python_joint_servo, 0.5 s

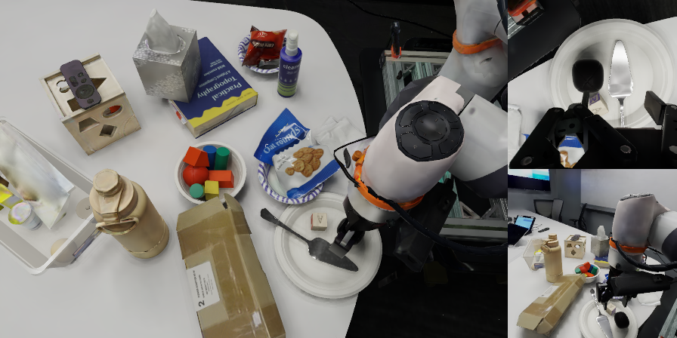R joints 35 -5 18 -163 1 160 84, 221 289 109, 1 1 -100, 54 84 1, 68. Camera 384 514 776, 3 -46 -89, -100 -7 1
arm.servo_j([0.618, -0.084, 0.313, -2.853, 0.019, 2.793, 1.468])
arm.gripper.move(0.068)

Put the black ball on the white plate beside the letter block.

arm.servo_j([0.638, -0.190, 0.302, -2.778, 0.086, 2.601, 1.400])
